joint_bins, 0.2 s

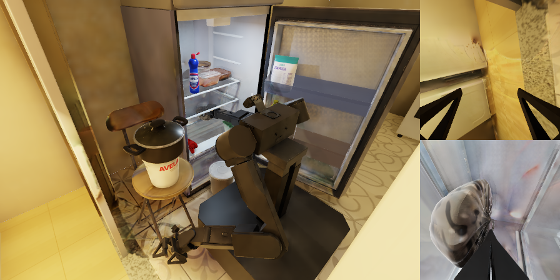R joints -56 8 9 -24 76 4 11, 769 -302 448, 94 -24 -24, 24 -5 97, 0. L joints -46 -9 35 102 -41 -4 -31, 40 558 298, 32 80 -50, -19 -47 -86, 99. Camera -443 701 1224, 63 -53 -56, -64 -77 0

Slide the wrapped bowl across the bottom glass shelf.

127 128 128 129 128 127 128 0 128 128 128 128 128 128 128 254
